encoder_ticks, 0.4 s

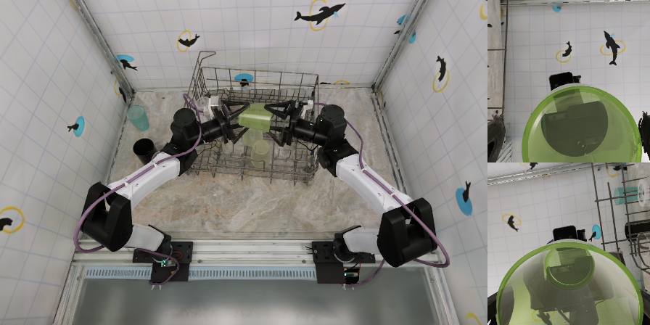R joints 22 74 51 21 -44 98, 321 -53 325, 42 91 -3, -15 3 -99, 82. L joints -29 81 53 30 37 -90, 333 11 322, 42 -91 2, -2 1 100, 95. Camera -177 -10 954, 49 4 -87, 1 -100 -4
2295,2892,2624,2291,1547,3160,82,1717,2975,2646,2388,2470,1024,95

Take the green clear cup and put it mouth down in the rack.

2298,2892,2624,2291,1547,3160,41,1717,2975,2652,2385,2470,1024,96
